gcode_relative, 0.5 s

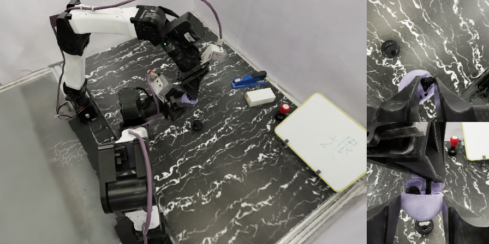R 290 -50 215, 99 -13 3, -13 -99 0, 50. L 319 -65 239, 33 -58 -75, -55 -76 34, 16. Camera 13 -445 831, 30 45 -84, 83 -56 0

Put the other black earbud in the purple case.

T1 G91 G1 X0.0 Y0.0 Z0.0 A0.0 B0.0 C0.0 S7.0
T2 G91 G1 X-1.8 Y1.1 Z0.8 A0.0 B0.0 C0.0 S0.0
